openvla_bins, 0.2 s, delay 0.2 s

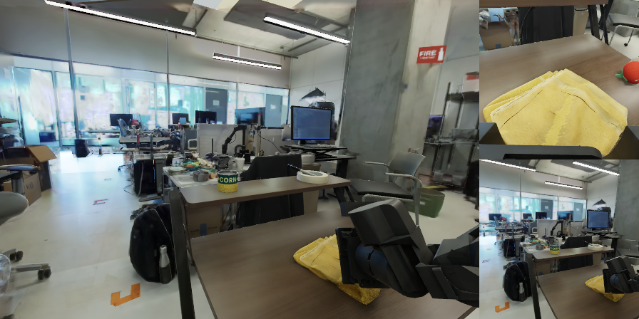R 249 241 452, 12 25 96, 99 -4 -11, 44. Camera 342, 3 -98 -18

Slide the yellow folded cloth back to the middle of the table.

129 131 128 126 128 127 151
